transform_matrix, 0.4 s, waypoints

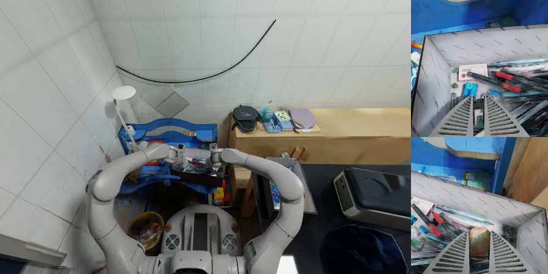R 589 -81 88, 51 7 -86, 14 -99 0, 35. L 585 101 68, 41 -11 -90, -25 -97 0, 17. Camera -73 -59 1041, 69 2 -73, 0 -100 -2
right matrix: 0.852 0.136 0.506 0.589 0.115 -0.991 0.073 -0.081 0.511 -0.004 -0.860 0.088; gripper: 0.035
left matrix: 0.874 -0.255 0.414 0.585 -0.232 -0.967 -0.106 0.101 0.427 -0.003 -0.904 0.068; gripper: 0.017

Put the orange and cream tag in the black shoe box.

right matrix: 0.855 0.134 0.501 0.588 0.112 -0.991 0.073 -0.081 0.506 -0.006 -0.863 0.076; gripper: 0.049
left matrix: 0.870 -0.261 0.419 0.585 -0.236 -0.965 -0.112 0.101 0.434 -0.001 -0.901 0.068; gripper: 0.032
